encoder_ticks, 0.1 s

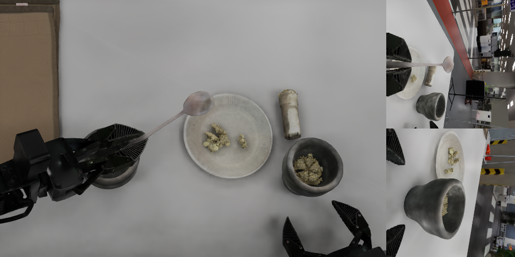R joints -53 -71 137 -95 -48 -55 -44, 336 -331 28, 89 23 -39, 28 -95 9, 90. L joints -35 56 -71 -108 46 -6 -8, 426 -11 151, 43 -87 -24, -90 -44 0, 9. Camera 148 4 915, 36 -13 -92, -5 -99 12
1444,1243,3605,969,1501,1417,1548,90,1652,2682,1237,817,2568,1981,1954,9

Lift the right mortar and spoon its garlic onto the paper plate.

1484,1285,3593,1030,1405,1330,1602,95,1652,2682,1237,817,2568,1981,1954,0
